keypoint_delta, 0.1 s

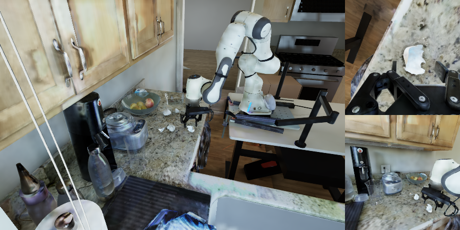R 118 720 1049, 0 100 0, -97 0 -25, 72. Camera 751, 0 52 86, 100 0 0

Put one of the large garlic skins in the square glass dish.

R500514500496499499505500501
